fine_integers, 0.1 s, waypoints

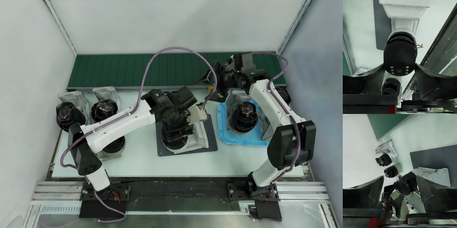R 361 -103 235, 38 70 -60, -23 -56 -80, 86. L 203 20 197, 21 -26 -94, -95 -26 -14, 73. Camera -175 8 951, 51 2 -86, 1 -100 -2
36060,-10253,23474,-21811,4828,-3120,8572,20258,2030,19658,23806,-18580,5091,7320

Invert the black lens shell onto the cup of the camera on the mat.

35968,-10257,23395,-21734,4819,-3081,8660,21003,1929,19079,23183,-18349,4186,3237
